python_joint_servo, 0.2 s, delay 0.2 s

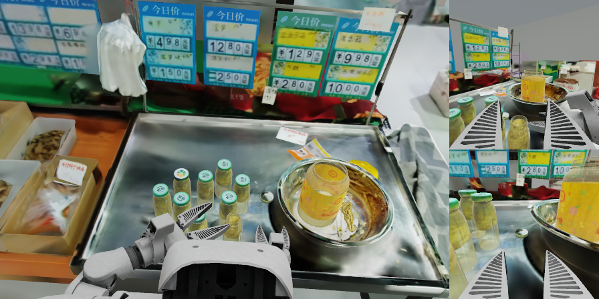R joints -78 6 -11 -108 -7 -12 -12, 532 -147 78, 93 -5 -36, -5 -100 1, 69. L joints 78 24 0 -118 -17 2 -41, 453 33 239, 62 -78 -10, -78 -63 0, 79. Camera -142 1 1055, 73 2 -68, 6 -100 3
right.servo_j([-1.370, 0.109, -0.188, -1.883, -0.121, -0.208, -0.204])
right.gripper.move(0.069)
left.servo_j([1.363, 0.415, 0.000, -2.059, -0.301, 0.035, -0.715])
left.gripper.move(0.079)

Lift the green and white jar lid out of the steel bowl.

right.servo_j([-1.205, 0.091, -0.196, -1.676, -0.064, -0.141, -0.249])
right.gripper.move(0.070)
left.servo_j([1.253, 0.464, -0.035, -1.935, -0.415, -0.016, -0.896])
left.gripper.move(0.074)
